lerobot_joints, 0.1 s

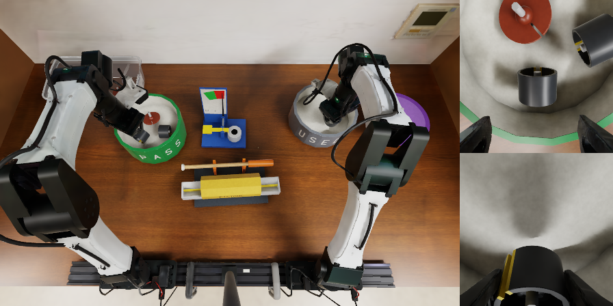R joints -7 134 120 -73 7 -40, 465 -327 94, 3 -11 -99, 54 -83 11, 45. L joints 7 109 95 -67 2 33, 394 293 156, 15 -3 -99, -44 -90 -4, 62. Camera 43 1 785, 39 1 -92, 1 -100 0
{"right_j1.pos": -7.3, "right_j2.pos": 134.3, "right_j3.pos": 119.9, "right_j4.pos": -73.3, "right_j5.pos": 6.8, "right_j6.pos": -39.6, "right_grip.pos": 49, "left_j1.pos": 7.5, "left_j2.pos": 108.8, "left_j3.pos": 95.1, "left_j4.pos": -67.4, "left_j5.pos": 2.2, "left_j6.pos": 33.1, "left_grip.pos": 67}

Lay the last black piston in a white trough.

{"right_j1.pos": -7.0, "right_j2.pos": 134.6, "right_j3.pos": 123.0, "right_j4.pos": -74.2, "right_j5.pos": 4.8, "right_j6.pos": -24.8, "right_grip.pos": 34, "left_j1.pos": 7.5, "left_j2.pos": 108.8, "left_j3.pos": 95.1, "left_j4.pos": -67.4, "left_j5.pos": 2.2, "left_j6.pos": 33.1, "left_grip.pos": 67}
